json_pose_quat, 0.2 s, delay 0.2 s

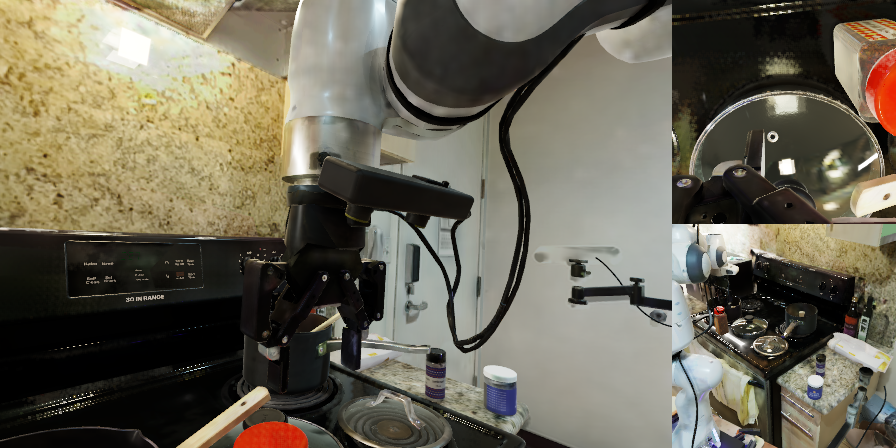R 495 255 236, 2 -1 -100, 37 93 0, 78. Camera 343 525 360, 46 -89 3, -89 -46 5
{"arm": {"position": [0.495, 0.255, 0.236], "rotation": [0.011, 0.188, 0.982, -0.003], "gripper": 0.078}}

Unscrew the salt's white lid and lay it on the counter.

{"arm": {"position": [0.463, 0.185, 0.229], "rotation": [0.001, 0.264, 0.965, 0.000]}}
